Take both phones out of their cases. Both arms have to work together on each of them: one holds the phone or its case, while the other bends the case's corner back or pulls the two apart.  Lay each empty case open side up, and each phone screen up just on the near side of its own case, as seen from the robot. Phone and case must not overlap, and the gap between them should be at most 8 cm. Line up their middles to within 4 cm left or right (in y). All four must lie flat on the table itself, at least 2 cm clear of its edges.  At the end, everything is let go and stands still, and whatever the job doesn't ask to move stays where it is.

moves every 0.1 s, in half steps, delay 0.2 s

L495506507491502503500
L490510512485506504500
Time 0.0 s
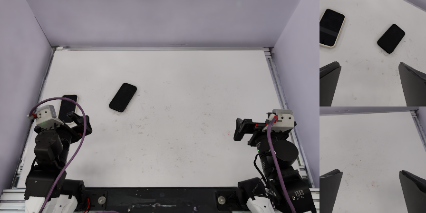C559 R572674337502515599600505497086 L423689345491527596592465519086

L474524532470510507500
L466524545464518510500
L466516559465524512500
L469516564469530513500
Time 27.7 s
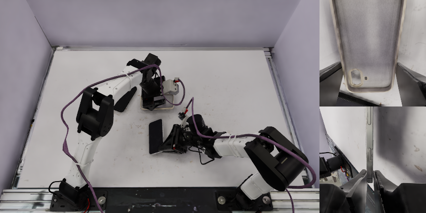C559 R497730334419555520556583498008 L489736390537593503502503400075

R493506519 L491528480490500509490
R493506519 L492522485490500509490
R493502519506500501494 L492514488493500507490
R493500515 L493508495
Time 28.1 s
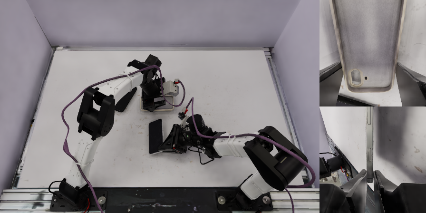C559 R497731335419555521556583498008 L489738388536593501501500400075

R496498512 L495496503
R498496510 L499496506
R499496506 L499496506
R499496506 L499496506
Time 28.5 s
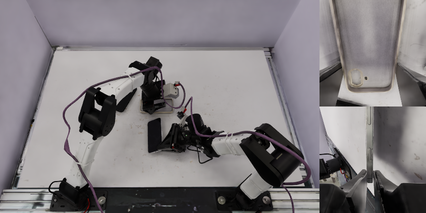C559 R496731336419555521556583500008 L489740387534594498501498400075

L501496506
L501496504
L503496505
L503496505
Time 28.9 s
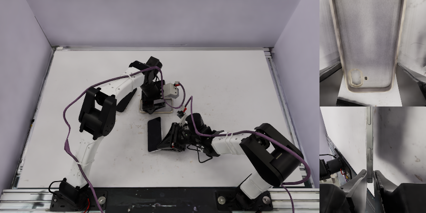C559 R496731337419554522555583500008 L488740387533594498501497400075

L502496502
L502496502
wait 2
R500500498500500500540 L502498500502500498514
R500500498500500500540 L502498500502500498511
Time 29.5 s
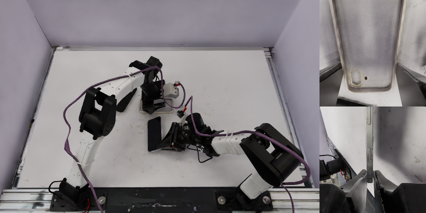C559 R496731337419554522556583500008 L488739387533594498501497400075

R502500498500500500540 L502498500502500498511
R503502496500500500518
R502502498500500500514
R503502496498500500508
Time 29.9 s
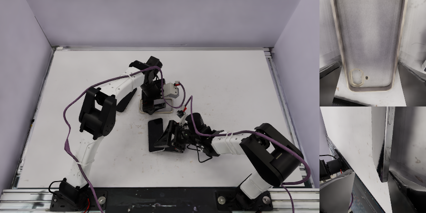C559 R496731337419554522556583501051 L489739387533594498501498400085

L498496498
L498496498
L498496498
R507504497499500484500 L498488498
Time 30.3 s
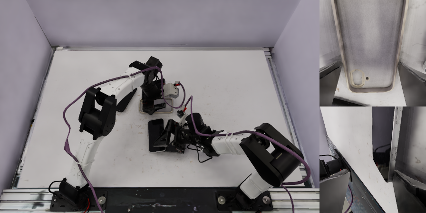C559 R496731337419554522556583501062 L489740387534594499501498400085

R511506498499500467500 L498480498
R519508497500500453500 L498464498
R525508496501500445500 L500450498
R543518487497500443500 L502428500
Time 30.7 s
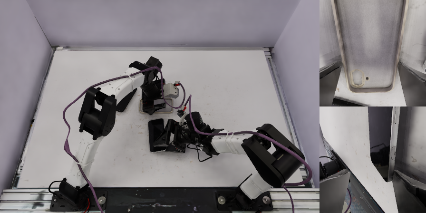C559 R496730338422559523561580500063 L489740387534594499501499400085

R560524484495500442500 L503410505
R555502485493500454460 L499418504502492498500
R538472488495500469460 L494436501500484500500
R511454496497498481460 L477448504498468500500
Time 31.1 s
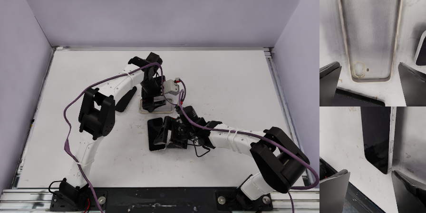C559 R499729339436573524576566502057 L489733388534594499501499400085

R490450498498498488476 L463444516500456500500
R474458500501498492480 L448438532504448499500
R462466500503496494494 L434438544505442497500
R455474501505496497500 L427448547504440499500
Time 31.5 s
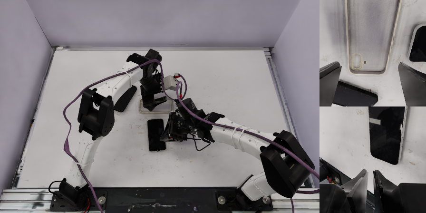C559 R498720342439575526578562504003 L487729387533594501513496401085

R450478508507498497500 L429462547504438499500
R445482511507500497500 L434470546506440499500
R443484515508500499500 L435472546506440499500
R438482518508500501500 L433474548509440497500
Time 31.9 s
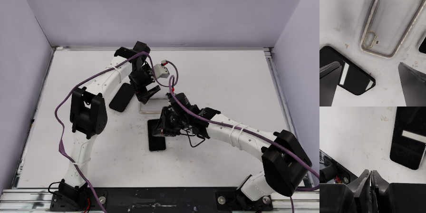C559 R490711343436571529576564512000 L478724393531595510540496408085

R436480522510502504500 L433476552509440497500
R429478523511502506500 L431482551509440497500
R427476522513500506500 L432484553508440499500
R427476522513500506500 L439492549508440499500
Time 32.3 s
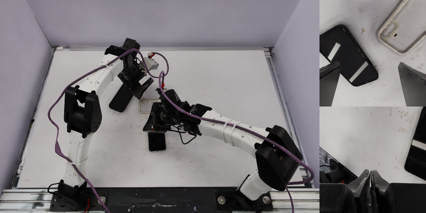C559 R481706346433567531574565518000 L469723398527595517563496422085

R431480523511502506500 L450498542508444499500
R446488517508502503500 L464500534508454499500
R453494514508502503500 L475502526508464499500
R460500511508502503500 L482496523508472499500
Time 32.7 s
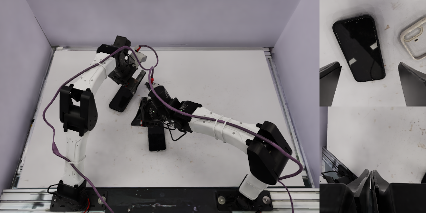C559 R471701349429562535570567524000 L461724403521595524581497442085

R462500512508502503500 L486492522510476500500
R466502508506502501500 L486486522510480500500
R472502508 L486488522510486500500
R479504505504502501500 L488490520510490500500
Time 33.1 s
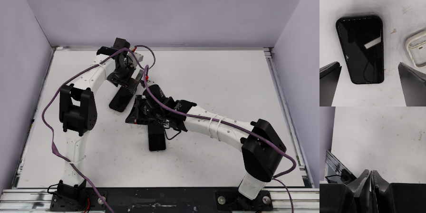C559 R466699351427558537568568527000 L460727403518595526588497452085

R483508503 L488494520510492500500
R484512501 L489496518510494500500
R484514501502502498500 L488496520510494500500
R484514499 L488490522512496500500
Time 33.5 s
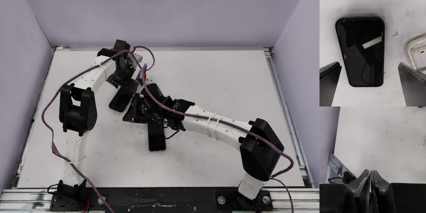C559 R464697352426556538567569528000 L460730403517595526589497455085

R486514500 L490482523512496500500
R488514500 L490478523512496500500
R488516500 L488474522512496500500
R490516500 L488474520510496500500
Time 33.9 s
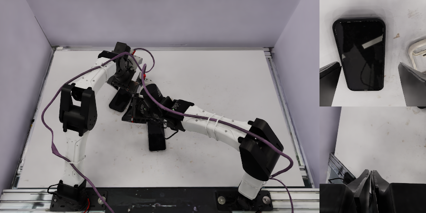C559 R464697352426555539566569529000 L460732403517595526589497455085

R490514498 L489474518510496502500
R494506499 L489476516508496501500
L493482515508498501500
R500496502 L498486512
